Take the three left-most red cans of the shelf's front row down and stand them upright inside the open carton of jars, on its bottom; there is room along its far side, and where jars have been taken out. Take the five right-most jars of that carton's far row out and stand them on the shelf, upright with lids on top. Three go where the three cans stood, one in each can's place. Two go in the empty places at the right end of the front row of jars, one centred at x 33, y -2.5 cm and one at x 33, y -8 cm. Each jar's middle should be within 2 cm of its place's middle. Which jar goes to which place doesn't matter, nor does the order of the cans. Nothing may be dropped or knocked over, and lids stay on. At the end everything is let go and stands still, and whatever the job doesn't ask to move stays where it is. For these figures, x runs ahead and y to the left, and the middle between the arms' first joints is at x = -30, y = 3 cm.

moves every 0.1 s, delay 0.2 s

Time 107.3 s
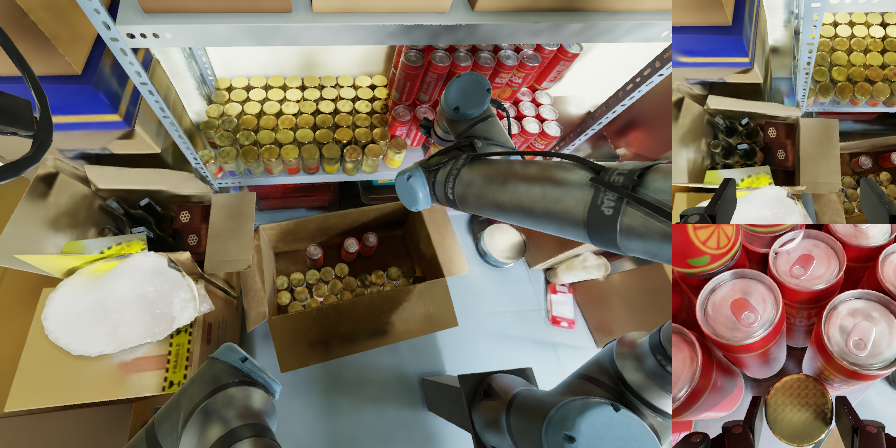C565 R581651380530586542582499442056 L419560301495587549600501510087

R500483501501500501505
R500483501500500501505
R500488500500500500505
R500494500
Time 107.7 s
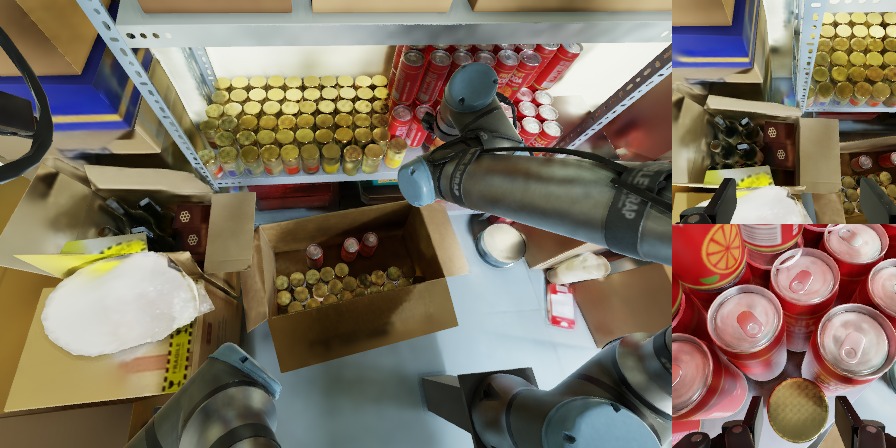C565 R581646380530586542582500442058 L419560301495587549600501510087

hold
hold
hold
R491506491500499501500
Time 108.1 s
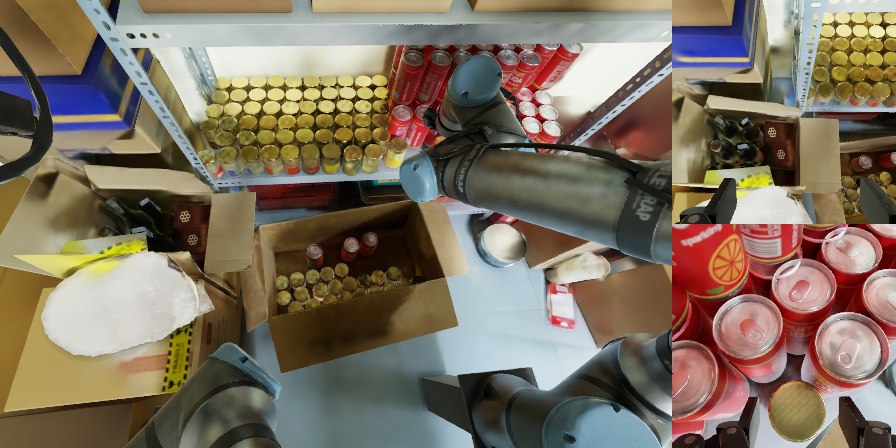C565 R581644380530586542582500442061 L419560301495587549600501510087

R470522467499497501500
R449540437498494502500
R443549416498493501500
R455545417498493501500
R473530439499495501500
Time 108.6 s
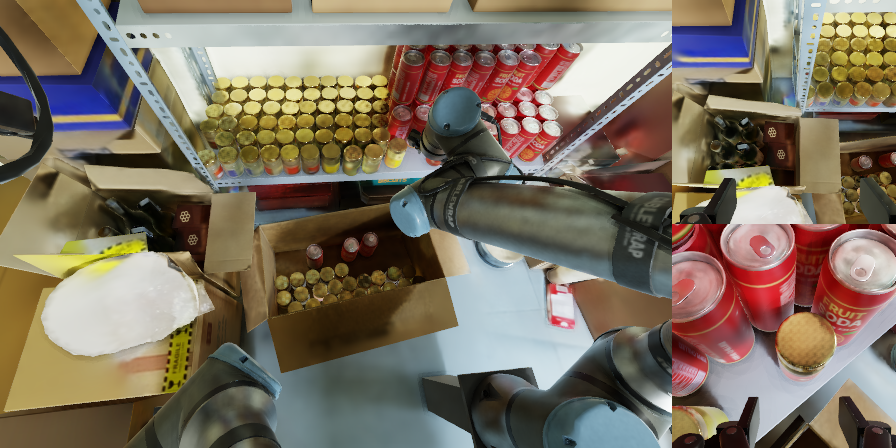C565 R569653366527587542584500446061 L419560301495587549600501510087

R488513471
R497502492
hold
hold
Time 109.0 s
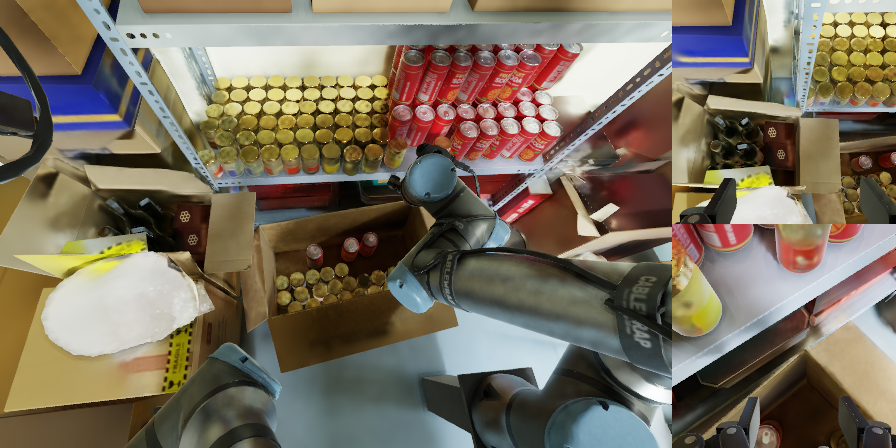C565 R560663346524588542587500451061 L419560301495587549600501510087

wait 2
R495505500
R481519498
R461540495499499500500
R444560490499497500500
R434577482499496501500
R432590471499496501500
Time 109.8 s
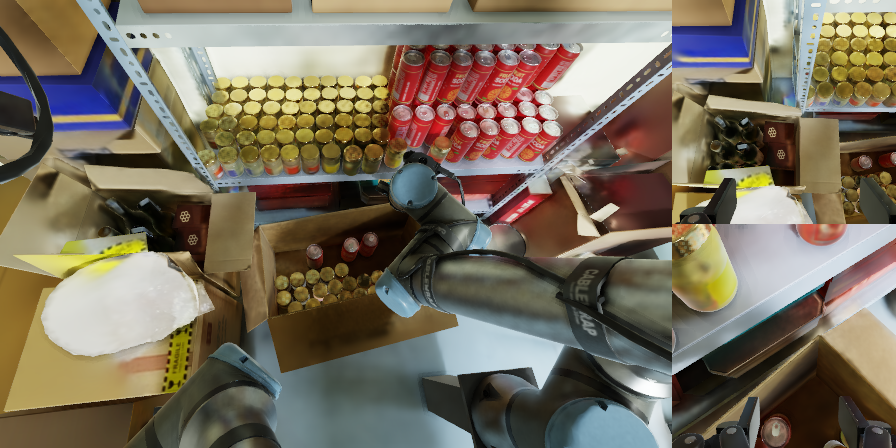C565 R551672345523588542587500452061 L419560301495587549600501510087

R437597461498497501500
R447598455498497500500
R459592453499497500500
R472581455500497500500
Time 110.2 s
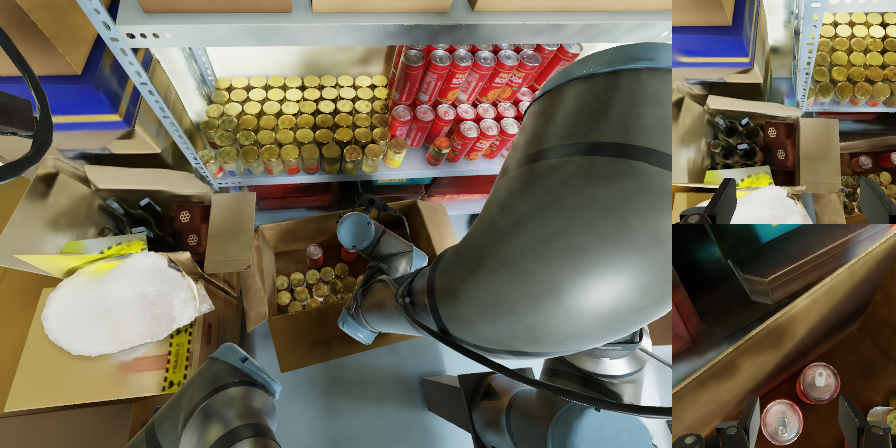C565 R528703335520589541590500456061 L419560301495587549600501510087

R484563463
R493541476500498500500
R497519489
R500505497
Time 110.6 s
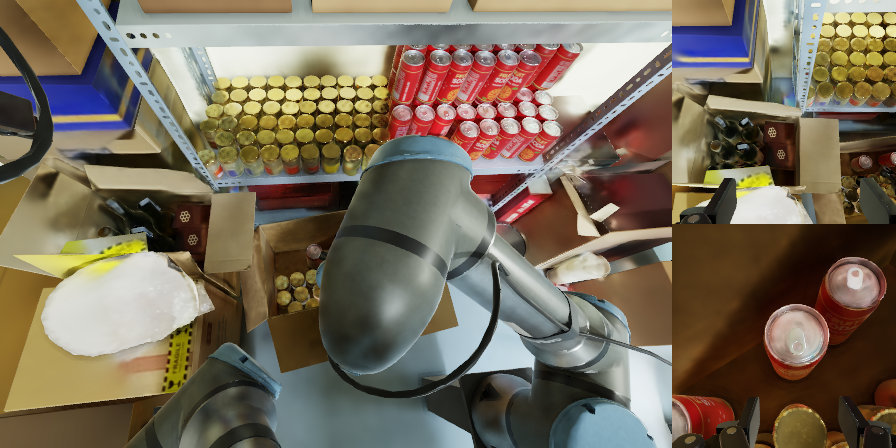C565 R518730320519589542591500458061 L419560301495587549600501510087

hold
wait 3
R500506500
R500511500500498500500
R500515500
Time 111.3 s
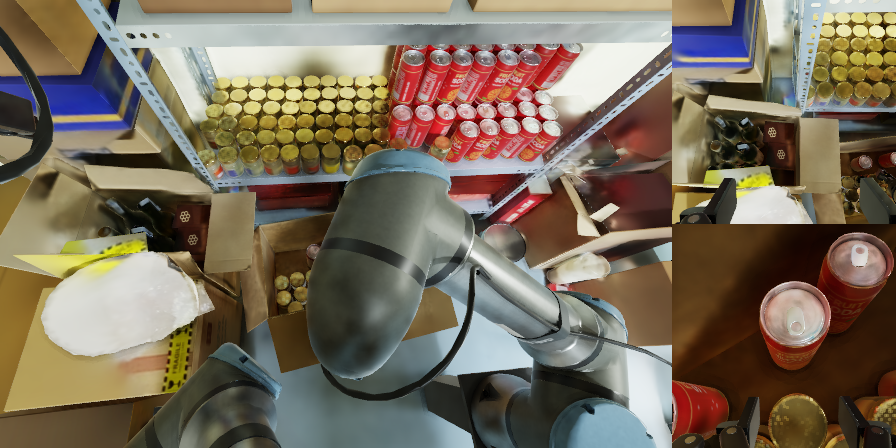C565 R518733318518589542591500459061 L419560301495587549600501510087

R500515500
R500512500
R500509500
R500504500
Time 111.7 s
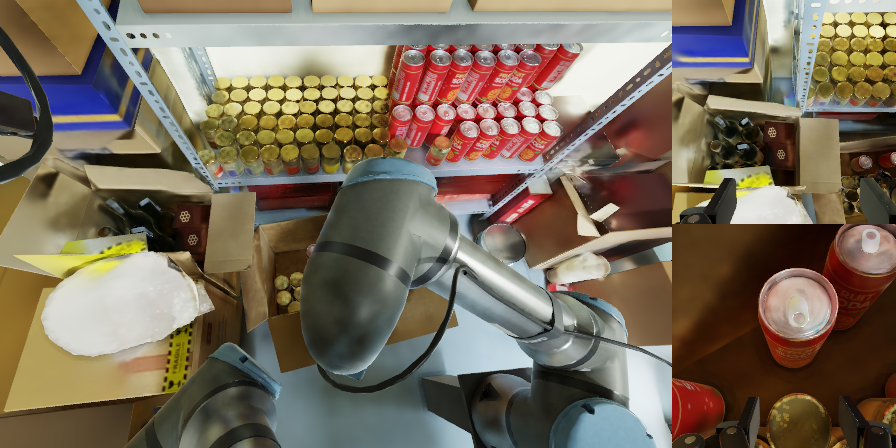C565 R517738318517589542592501461061 L419560301495587549600501510087

R500502500
R501500500500500500469
R501500500500500500469
R500500500500500500469
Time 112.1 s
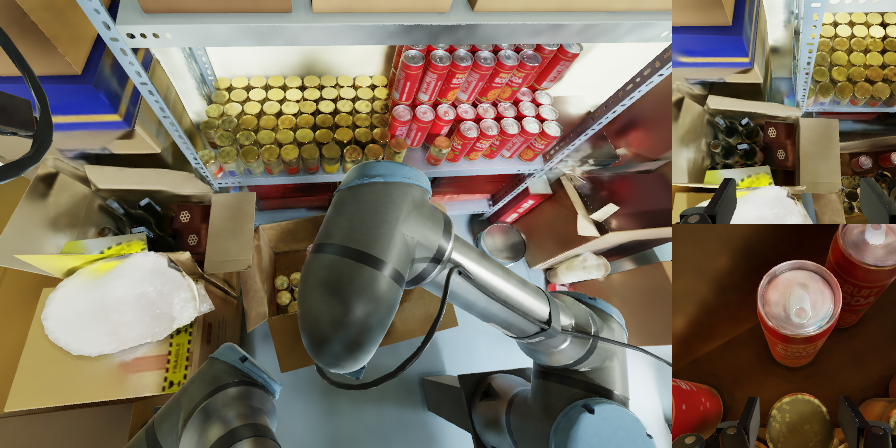C565 R517739318517589542592500461061 L419560301495587549600501510087

R500500500500500499481
R500500500500500499481
R501500500500500500481
R502498502
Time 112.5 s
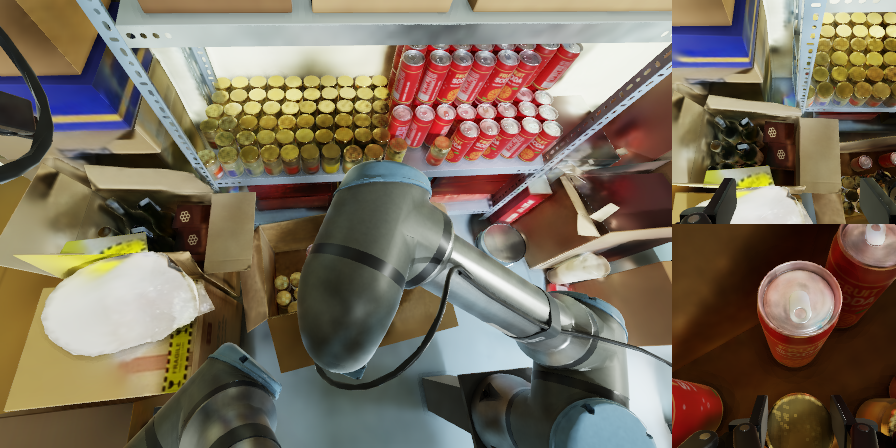C565 R517739319518589542592500461049 L419560301495587549600501510087

R504496504
R506492506
R505489507
R504486507
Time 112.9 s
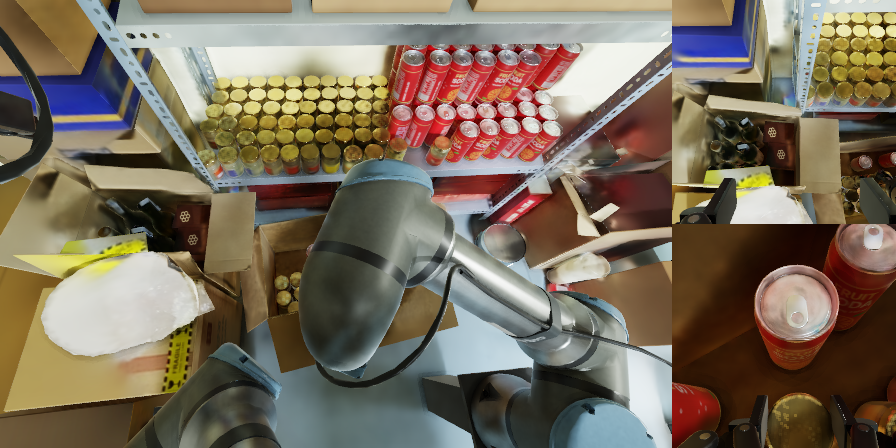C565 R518739319518589542592500461049 L419560301495587549600501510087

R503486506
R502485504
R501485503
R500484502
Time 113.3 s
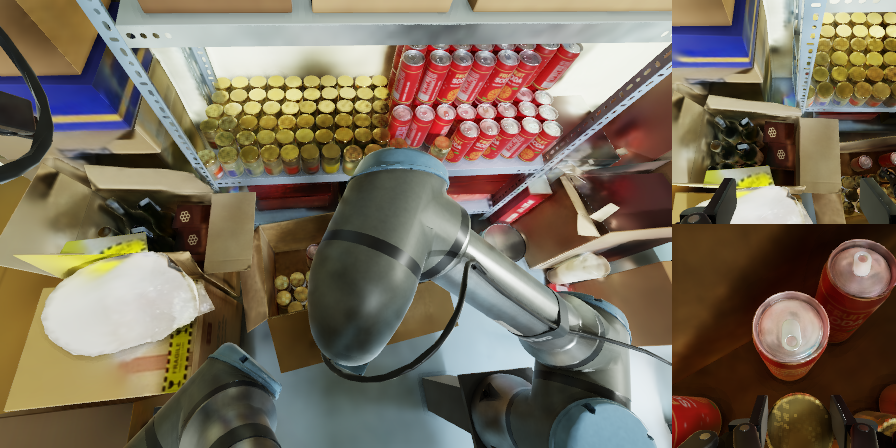C565 R520735321518589542592500461049 L419560301495587549600501510087

R501484502
R500489501
R500495501
hold
